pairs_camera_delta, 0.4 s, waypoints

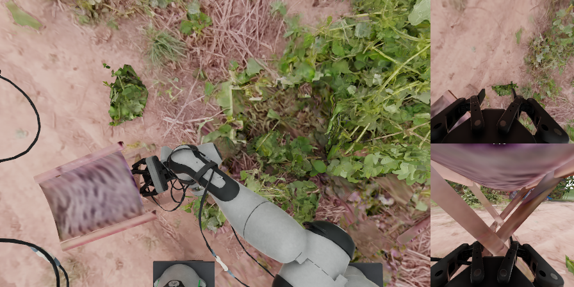R -312 148 901, -92 34 20, -34 -94 3, 58. L -526 -137 579, -8 -21 97, 35 -92 -17, 70. Camera 1055, -3 -3 -100

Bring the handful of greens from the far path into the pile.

R: position x=-4 y=-2 z=-74 rotation rx=+0.1 ry=-0.4 rz=-0.3 grip=-40 | L: position x=+0 y=+0 z=+0 grip=+1
